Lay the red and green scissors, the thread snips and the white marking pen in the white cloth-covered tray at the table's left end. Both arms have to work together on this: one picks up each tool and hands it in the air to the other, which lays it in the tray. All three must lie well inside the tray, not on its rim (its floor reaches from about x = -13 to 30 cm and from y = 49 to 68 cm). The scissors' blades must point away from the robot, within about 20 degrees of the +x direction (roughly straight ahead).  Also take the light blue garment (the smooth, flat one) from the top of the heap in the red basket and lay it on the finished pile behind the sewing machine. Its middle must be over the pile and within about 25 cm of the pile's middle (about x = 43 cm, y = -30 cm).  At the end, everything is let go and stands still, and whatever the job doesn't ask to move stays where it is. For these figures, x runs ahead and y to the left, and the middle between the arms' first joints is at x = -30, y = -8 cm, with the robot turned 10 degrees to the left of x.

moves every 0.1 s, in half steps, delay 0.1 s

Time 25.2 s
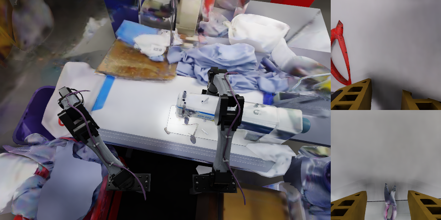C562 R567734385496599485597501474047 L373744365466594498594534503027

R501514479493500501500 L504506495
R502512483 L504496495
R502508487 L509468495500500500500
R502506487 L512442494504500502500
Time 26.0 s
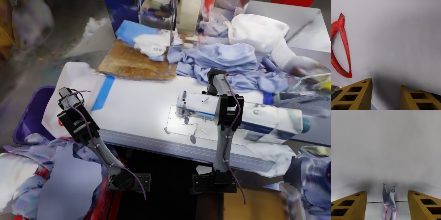C562 R567736383495599483597500474047 L375740363465594499594535503028

R501506489 L515420511517500510500
R502506487 L515432514515500510500
R501506489 L513438515515500510500
R501506489 L513436515515498510500
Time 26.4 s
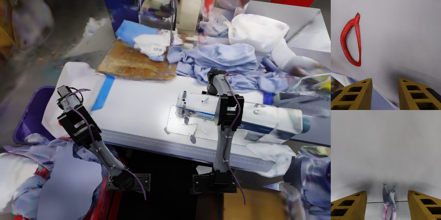C562 R567736383495599483597500474047 L377733362462593503593537504028

R501506489 L510434516517498510500
R501506489 L507436517517498510500
R501506489497500501460 L508436515517498510500
R501506489497500501460 L508438515517498510500
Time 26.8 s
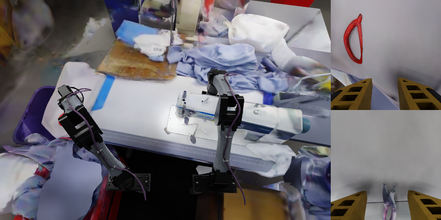C562 R567736383496599483597500474037 L378731362461592505592539505028

R501506489497500501474 L507442517516498508500
R500506491497500501494 L506446516514498507500
R500506491497500501495 L503450517513498506500
R499506493497500501495 L505452518513498506500
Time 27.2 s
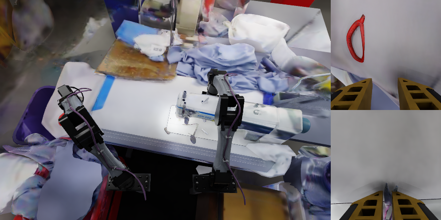C562 R567736383496598483597500474006 L379729362460591506592540505028

R499506493 L505450518513498506500
R499504493 L505450518513498506500
R501506494 L504456515513498506500
R499506493 L502470510509498504500
R499504493 L500488504
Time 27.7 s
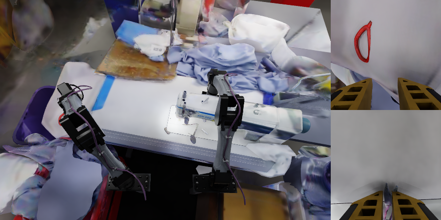C562 R567736383496598483597500474006 L379724363457590510590542508028

R499506493
R501504494 L500506500
R499506493 L500506500
R499504493 L500506500
R499504493 L500506500
R501506494 L500506500
R499506493 L500506500
R501504494 L500506500
R499506493 L500506500
R499506493 L501506498
R499504493 L501506498
R499506493 L501506498
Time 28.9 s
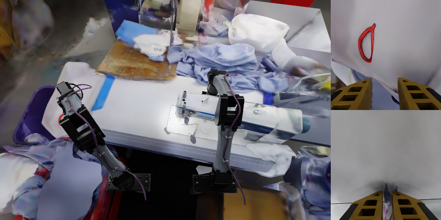C562 R567736383496598483597500474006 L379722364457589511590543509028

R501504494 L501506498
R501504494 L501506498
R501506494 L501506498
R501506494 L501506498
R501500498 L501506498
R504494502 L501504498
R490472515505504504495
R477452529511506505495
R453424546523510509495 L512496503502506496500
R431404556530514512495 L523488509503512495500
R412400558533514514495 L554470521510528489508
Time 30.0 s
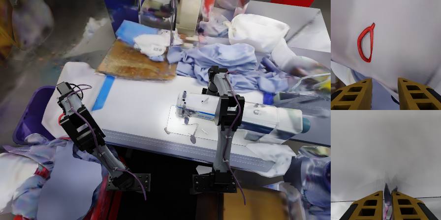C562 R567732387495599490596502472006 L379723364457590511590542509028

R401392563540512515495 L581448534515542487508
R399390562541514515495 L618424550523560484509
R403386569545516517495 L641406563531574482505
R399382571548520521495 L658406564534582481507
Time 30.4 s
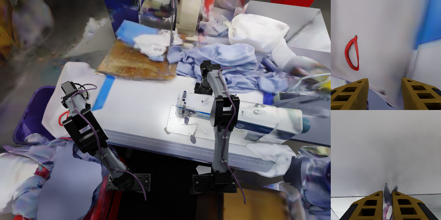C562 R554725393492600500595508470006 L391720368468592523594535493038

R393382571548522525495 L666418562534588481505
R380378569547524531495 L673426556535592482506
R371372571547526536495 L673424556541594484500
R352360573550532544495 L673416556548594488500
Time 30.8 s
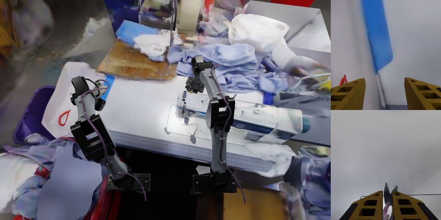C562 R540718400486598514591518463006 L416711377492589545587528460046

R337350572550540553495 L673406556555594491500
R321358549537552562495 L670402553559592493500
R314362531526564570495 L665402548563592494500
R325376509512570572495 L649406540562584496500
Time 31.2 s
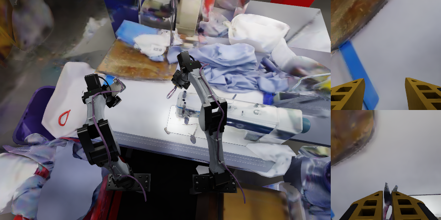C562 R518711406475592530579537451006 L441703385521578559564535432047

R339384494501572572495 L636408532560578495500
R379398493499562562495 L605418522552560498500
R411410495500550551495 L579424516546546497500
R442416501503536539495 L554438508534532499500
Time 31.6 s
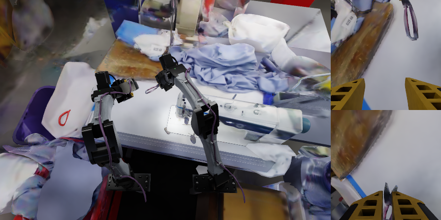C562 R495706403465586536550550429006 L460697390544564563540549423047

R458418504507526532495 L540444504528524498500
R472418509512516526495 L529450500522518500500
R474420508515510520495 L521454499518514500500
R474420508516504519495 L517458497514510498500
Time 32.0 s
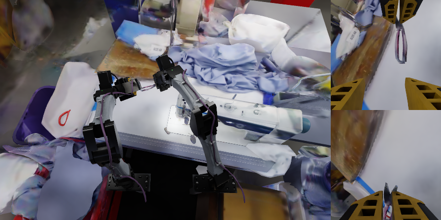C562 R492706403463585537536550421006 L464694391550559564534555423047

R475418506516502517495 L515460496513508500500
R475418506519500516495 L515460496513508500500
R475418506519500516495 L513460495513508500500
R477426507517498515495 L512464497512506499500
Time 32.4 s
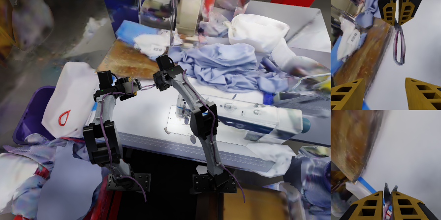C562 R492704403462584539533551421006 L465693391551557564532556424047

R483448503511498510495 L507476499507504499500
R489480504504498506495 L504490500
R496502505
R496506503
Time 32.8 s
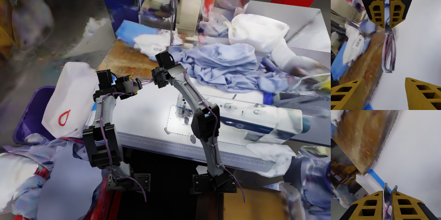C562 R489695403458579544531558424006 L466689391553554565531559426047

R498506504
R500506504
R500508504
R501514503
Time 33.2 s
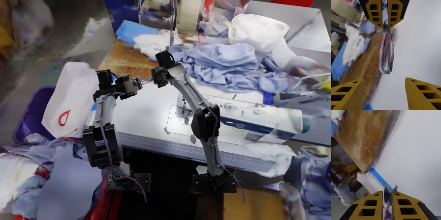C562 R489693404457578544530559425006 L466689391553554565531559426047

R502520501
R503520499
R503520499
R503520499
R503520499
R503520499
R503518499
R503514499
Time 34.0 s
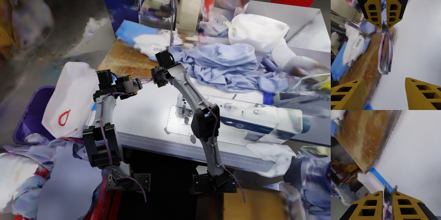C562 R489694404457578544530559425006 L466689391553554565531559426047

R503510499
R503506499
R503506499
R501506498 L505504504
R501506498 L510508507
R501504498 L518514513
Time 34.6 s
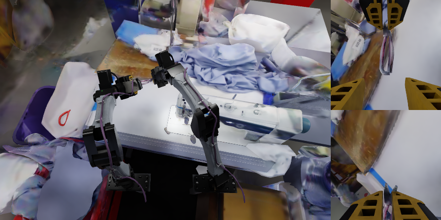C562 R489695404457579544530558425006 L467689391553554565531559425047

L519520520
L517528526
L511536528497494501500
L506542529496492500500
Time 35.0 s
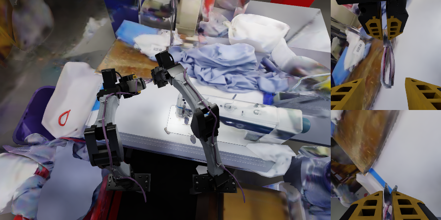C562 R489695404457579544530558425006 L471688392554553565528562426047

L506544529494492499500
L503540526494492499500
L500536524496492500500
L497530521496492498500
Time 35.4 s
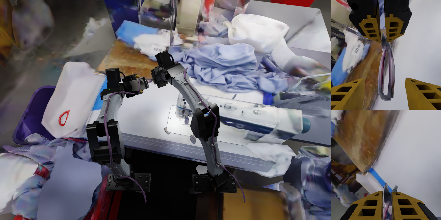C562 R489695404457579544530558425006 L474691395554554565528561426047

L496528518496492498500
L495526515496494498500
L494528513494494499500
L493528510494494499500
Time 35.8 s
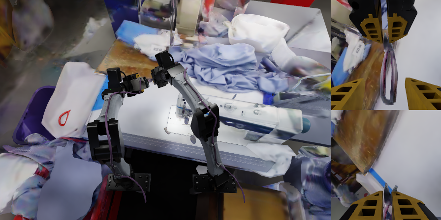C562 R489695404457579544530558425006 L474692396554553566528562427047

L493528510494494499500
L493526510494494499500
L494522508494494499500
L496514505496496498460
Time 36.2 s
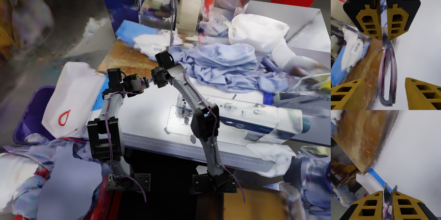C562 R489695404457579543531558424006 L474694397553554565529561426047

L497504501500498500460
L500500500500500500473
L500502500500500500485
L500502500500500500485
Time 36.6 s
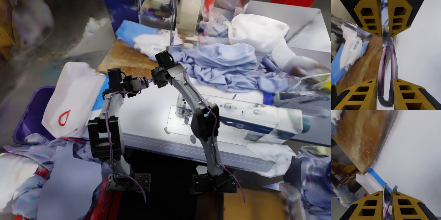C562 R489695404457579543531558424006 L473695398552555566531560426015

L500502500500500500485
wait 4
R500500500503500499516
R500500500503500499516
R502498501503500499512
R499486506
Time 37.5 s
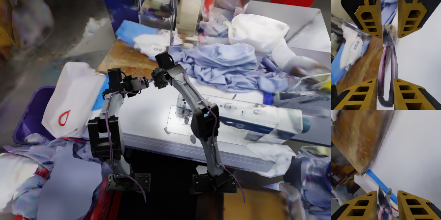C562 R489697403458580542531556423021 L473695398552554566531560426015

R500486504
R500484504
R502478501
R507470495
R519450478505498498500
R532428460508494493500 L502502496
R544416421521474466500 L491504500496496498490
R552410387535454441500 L478506505493492497490
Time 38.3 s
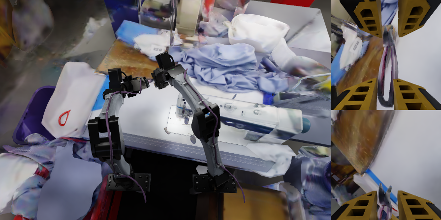C562 R491695402459580543534557425021 L474695398552554566530560426015

R549424361542436418500 L445514518484478492490
R536440351547424407500 L417522529476468486490
R529466352545416402500 L375528542467452480490
R536488355541414396500 L353528547463442476490
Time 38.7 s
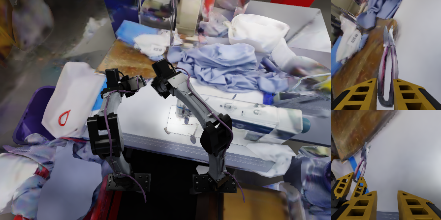C562 R494686380472584547572550453021 L467699401549557566539554425015

R547500365540412397494 L340532547460434472490
R554504373539410401494 L333538544459430469490
R569512384536404406493 L330542540463430467490
R575514399533400412500 L327544537465428466490
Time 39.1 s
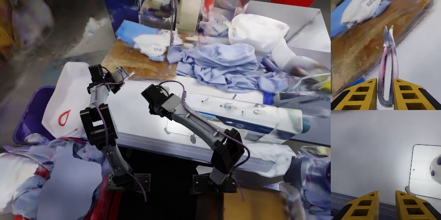C562 R497691355489586550599512502015 L441704410534562570568536436015

R588528414529398416495 L327546532470428466490
R594538425526398422500 L328544531474428466490
R606552440523402424500 L329544529482430467490
R611560453522406431500 L328542526488430470490
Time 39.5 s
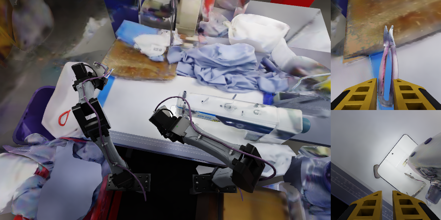C562 R512701338497585553581472551008 L413711417518566573591518462015

R619562473522418435492 L327550523493430472490
R625564489523430438492 L328554522497432474490
R634562513528450442500 L350574517497438479490
R634564526530464446500 L371588514497446483490
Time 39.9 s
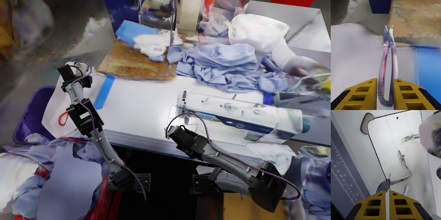C562 R530715330501584555546451574000 L389718423503566575599507490015

R625556536533478454500 L415592506494460488490
R616548540535486459500 L446586505496472494490
R574516558535490473500 L469564501498482499490
R542492574535490482500 L472542507503490504490
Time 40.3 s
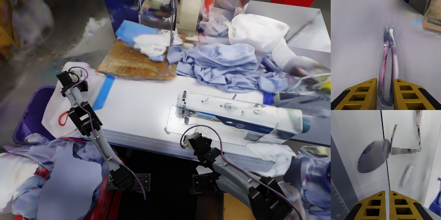C562 R556732330516577562522436574000 L375737424492570571599498513015

R510468580534490490500 L476526508506494505490
R501470572529494494500 L480528506505496504490
R496476549523494498500 L480524504505496504490
R497476539520498501500 L484520501503496504490
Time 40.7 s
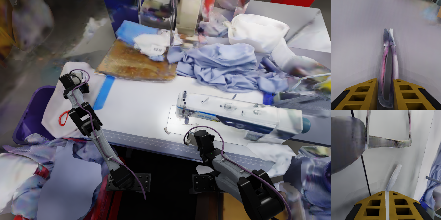C562 R561732338520569570514427567000 L374742424490569572599499515015

R499480526514498502500 L485516499
R499486515510500503500 L486516498
R500490509507500503500 L487518496
R497494505505500503500 L487520494
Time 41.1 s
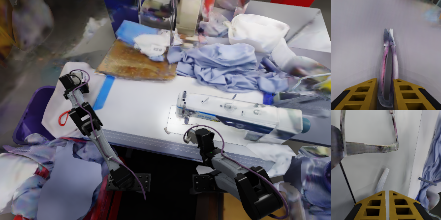C562 R561730342519565574513424563000 L373742425490568573599499515015

R498494504 L487520494
R498496504 L487518494
L489516495
L489508495
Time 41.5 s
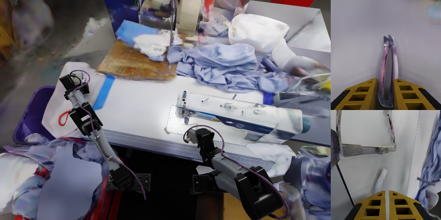C562 R560729342519564575514423562000 L373744425489568572599499515015

L490498497
L492494498
L496494500
L499494502
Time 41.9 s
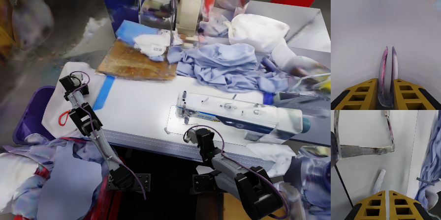C562 R560729342519563575514422562000 L372745424488568572599500516015

L501496503
L503496504
L501496503
L501496503
L501496503
L501496503
L501496503
L501496503
L501496503
L501496503
L501496503
hold
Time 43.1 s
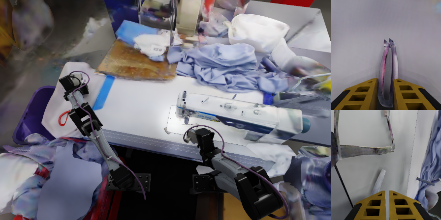C562 R560729342519563575514422562000 L371744424488568572599500516015

L504502500
L505504498
L504504497
R502500501 L502504496498500499515
R501500503 L504504497498500499515
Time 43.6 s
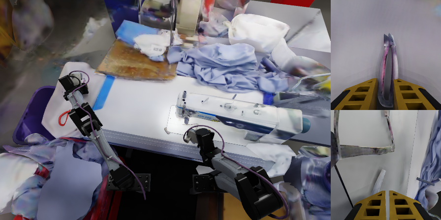C562 R560729342519563575514422562000 L371744425488568573599500516015

R501500507502498501500 L504504497498500499513
R501498512504496500500 L502504496
R500500513504494500500 L502496496
R499502515504492497500 L502488496
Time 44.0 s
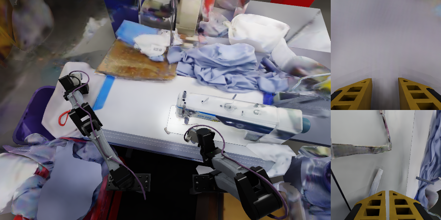C562 R561729343519562576515422560000 L371744425488568573599500516028

R497500516504492497500 L506460496
R497498516504492495500 L509432495
R497498516504492495500 L519404493
R498498514504492497500 L524372496
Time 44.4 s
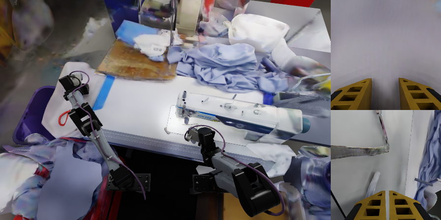C562 R561729345518561577514421559000 L372745423489570571599499517028

R498498513502492496500 L527360500505500504500
R496498513504492497500 L526366506506500505500
R496500513504490497500 L526392501505500504500
R498502514504490495500 L524426496
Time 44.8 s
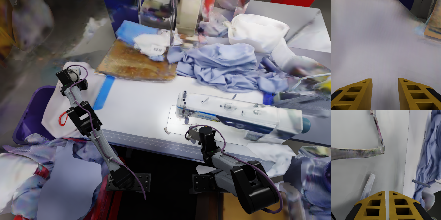C562 R561729347516559579513420558000 L374730424488568572599500517028

R499500515504490495500 L520446490
R496498518504490495500 L513452491
R495494520506490496500 L512450494
R495494520506490496500 L507444499
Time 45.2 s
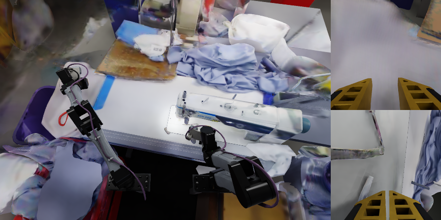C562 R562729348515558580511419557000 L376729423489569571599499517028

R495494520506492496500 L507442499
R496494518505492498500 L507442499
R495494520505492498500 L506440501
R496494518505492498500 L506444501505500503500
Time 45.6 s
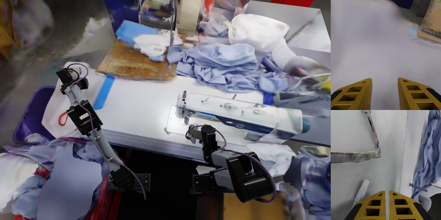C562 R562729350514557581510418556000 L376728423488570571599499517028

R494494517505492498500 L505460503
R495494515505492498500 L504484502
R496494513504492497500 L503508499
R495498511502494496500 L502518496
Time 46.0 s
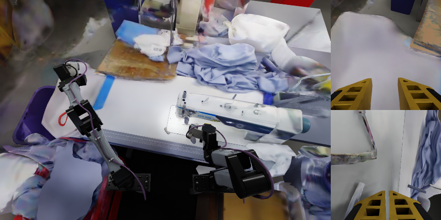C562 R562729352512555582509417555000 L377720423487567573599501517028

R494502508502494496500 L501518498
R494508508499496497500 L501516498
R495508506 L500512500
R495510506 L500512500
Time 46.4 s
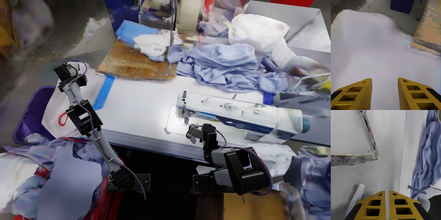C562 R562730352512556582508417555000 L377720423487568573599500517028

R494508508501496498500 L500510500
R495510506498496499500 L500510500
R495510506 L500510500
R495508506 L500510500
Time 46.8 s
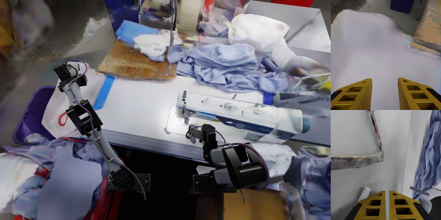C562 R562732352512557581508418556000 L377720423487568573599500517028

R496510505 L500510500
R496510503 L500510500
R497512501495496497500 L500510500
R496512498495496497500 L500510500
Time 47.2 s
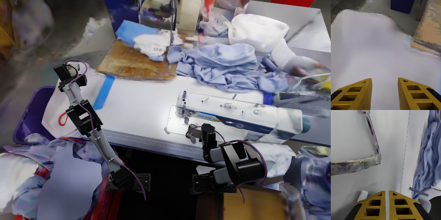C562 R562732353512555583509417554000 L377720423487568573599500517028

R496512498495496497500 L500510500
R496512498495496497500 L500510500
R497512496495496497500 L500508500
R497512496495496497500 L500508500
R497510496494496499500 L500508500
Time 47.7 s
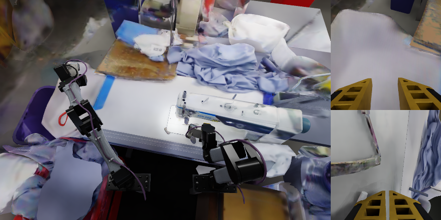C562 R562732353512555583508416554000 L377721423487568572599500517028

R497510496494496499500 L500506500
R498510495494498499500
R500510496494498499500
R500510496494498499500
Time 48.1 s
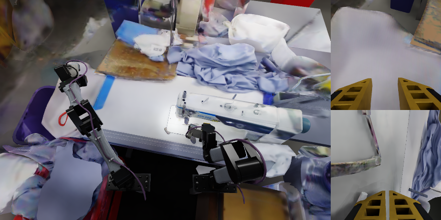C562 R562732353511555583507416554000 L377722423488568572599500517028

R499510493494502499500
R499510488491504500500
R501512485488508501500
R502512477488514501500
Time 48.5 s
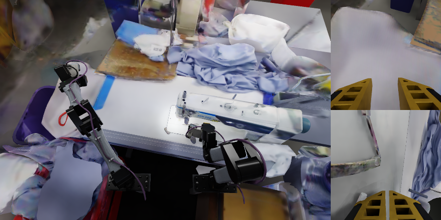C562 R562732354511555582507417555000 L377722423488568572599500517028

R503512470486516502500
R504514464486518502500
R508512464484518501500 L499496502
R510514460484518501500 L499496502
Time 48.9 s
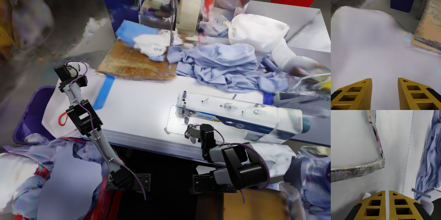C562 R560732352512559580510419558000 L377722423488568572599500517028

R511514459484518501500 L499496502
R511514454484516501500 L499496502
R510514452482514500500 L499496502
R510512452483512498500
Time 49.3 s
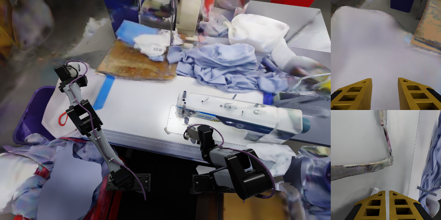C562 R559733348513564576513423562000 L377722423488568572599500517028

R509512449483510498500 L499496502
R509510449485510499500 L499496502
R508510446486510498500 L499496502
R508510446487508498500 L499496502
